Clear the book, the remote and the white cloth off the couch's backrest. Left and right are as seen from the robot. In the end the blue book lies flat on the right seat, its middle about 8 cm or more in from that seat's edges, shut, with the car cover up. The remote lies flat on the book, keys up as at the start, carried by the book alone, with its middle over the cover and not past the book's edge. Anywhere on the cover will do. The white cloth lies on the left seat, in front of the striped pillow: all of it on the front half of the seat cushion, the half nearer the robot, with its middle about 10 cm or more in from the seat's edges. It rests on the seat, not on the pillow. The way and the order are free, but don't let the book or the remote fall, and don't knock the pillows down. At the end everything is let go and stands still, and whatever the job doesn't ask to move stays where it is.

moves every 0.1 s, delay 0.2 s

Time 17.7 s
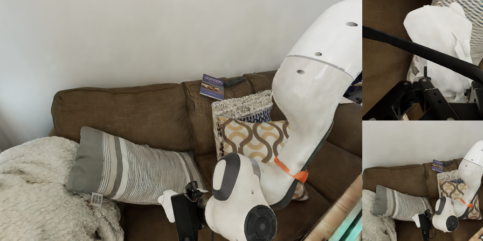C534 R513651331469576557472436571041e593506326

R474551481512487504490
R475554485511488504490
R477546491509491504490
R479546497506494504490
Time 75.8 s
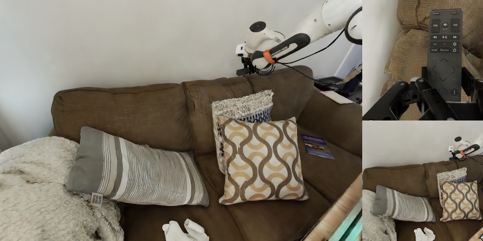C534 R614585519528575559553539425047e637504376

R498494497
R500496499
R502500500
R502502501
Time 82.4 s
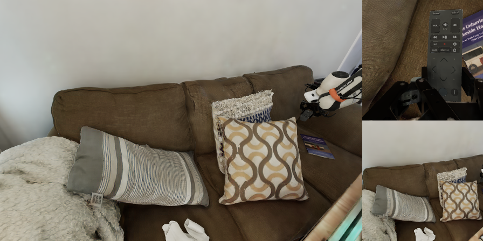C534 R720646484517592534572512432047e695514379

R521533495501495501490
R524536494500495501490
R519529496501496501490
R521530495501496500490
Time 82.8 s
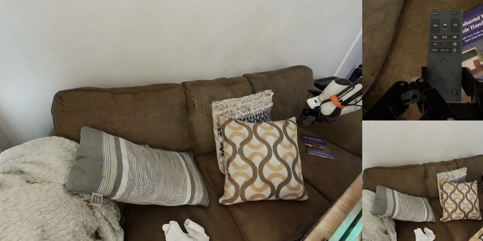C534 R726654482517593533573511432047e699521379

R523531494501496500490
R525534493501495500490
R519527495502496500490
R522529494502496500490
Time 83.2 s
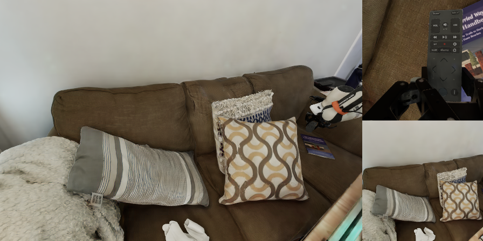C534 R734663479516593532573511433047e704528378

R524530494502496500490
R527532493502496500490
R521526495502496500490
R523528494502497500490
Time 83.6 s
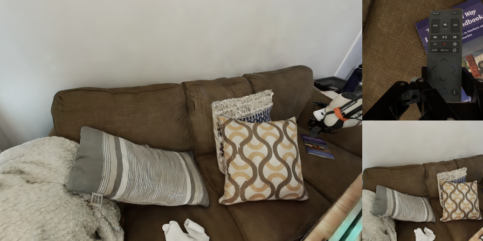C534 R741672476516593532574510433047e708536376

R524529493502497500490
R525530493501496500490
R522527494501496500490
R516527496501497500490
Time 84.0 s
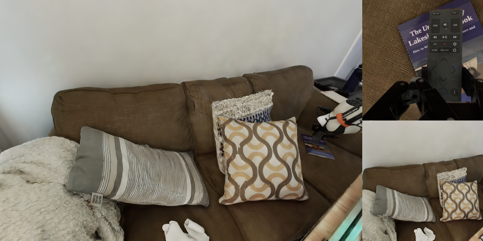C534 R749679473516593533574511433047e712545373

R509526499501497500490
R503524501500497500490
R499520502500497500490
R498517503500497500490
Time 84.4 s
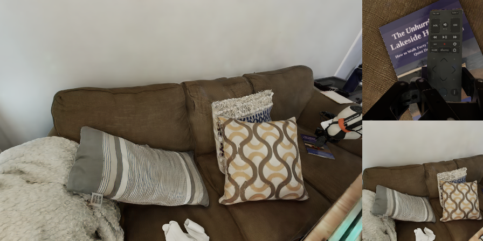C534 R756686470515593533574512434047e715553370

R497515502500497500490
R497514502500496500490
R496514501500496500490
R496514501500497500490
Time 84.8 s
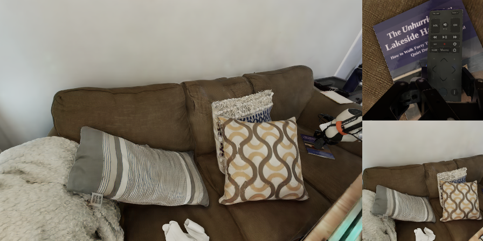C534 R756690470516593533574512433047e714559369

R496514501500497500490
R495512501500497500490
R495509502500497500490
R494506502500496500490
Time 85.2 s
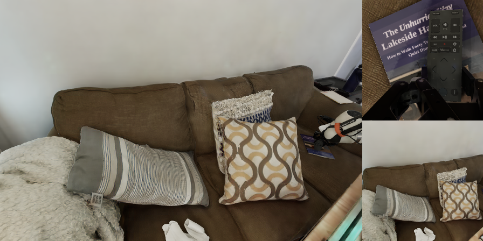C534 R757693470516593533574511433047e713563368

R494504502500496500490
R494504502500496501490
R493504502500497501490
R494504501
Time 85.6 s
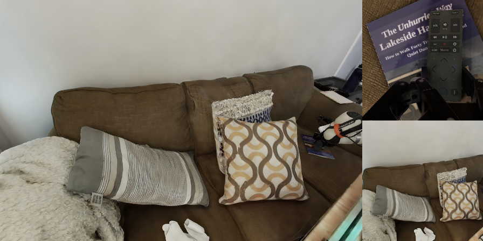C534 R757694470516593534574511434047e713564368

R496503500
R499502500
hold
hold
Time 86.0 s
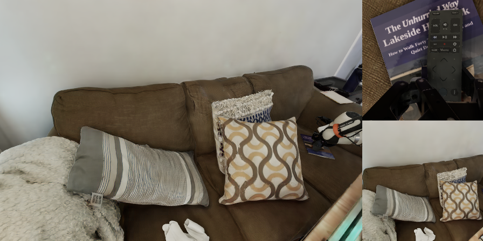C534 R755695471515593534576511436047e713565368

hold
hold
R499500500500500500540
R499500500500500500540
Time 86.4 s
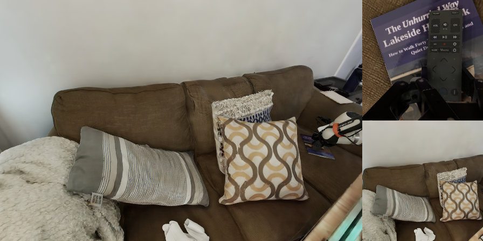C534 R755695471514593534576512436047e713565368

R499500500500500500540
R499500500500500500533
R500500499500500500521
R500500499500500500509
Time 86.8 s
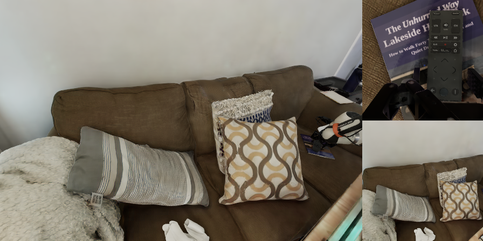C534 R755695471514593534576512436072e713565368

hold
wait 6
R498481495
R496462490
R494444485
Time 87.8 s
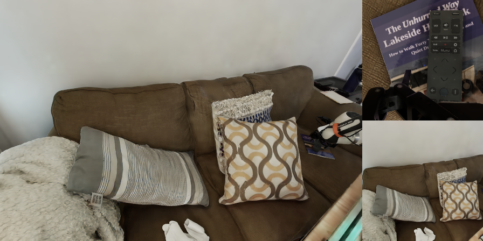C534 R755695471514593535576512436087e713563368

R493431477
R492424471496501500500
R490422466495501500500
R490442467495501500500
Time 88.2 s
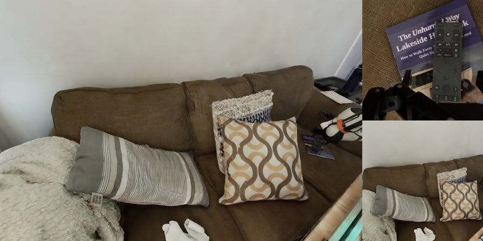C534 R755681472514591538576514437087e715550370

R491463470496501500500
R493482475497501500500
R495494481
R497497486
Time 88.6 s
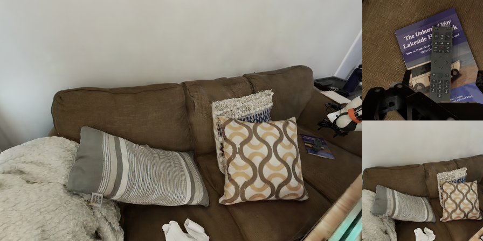C534 R753668468514592535576512437087e717533370

R499496489
R500493492
R501492495
R500493498
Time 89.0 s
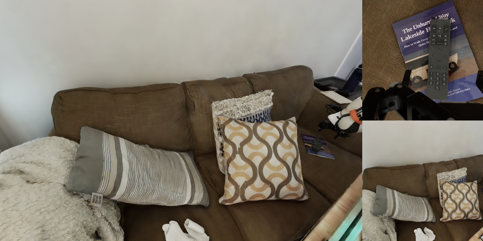C534 R752668465514593534576512437087e717531369

R500495499
hold
R499502500
R500503500
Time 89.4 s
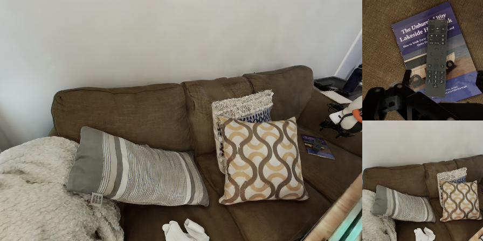C534 R752666464515593534576512436087e717528369

R500503501
R501503501
R501502502
R501502502
R501502502
R501502502
R501502502
R501502502
R501502502
R501502502
R501502502
R501502502
R500502502
R500502502
R499502502
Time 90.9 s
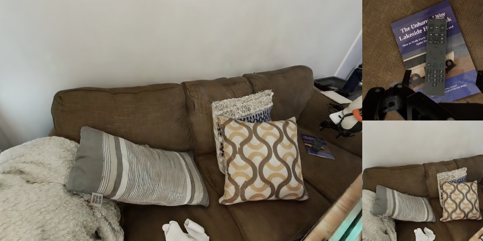C534 R752666464515593534576511436087e717528369

hold
hold
hold
hold
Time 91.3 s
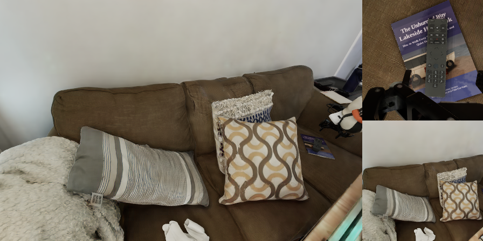C534 R752667464515593534576511436087e717529369

hold
hold
hold
hold
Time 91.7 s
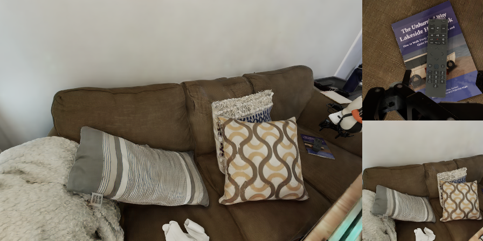C534 R752667464515593534576511436087e717529369

done
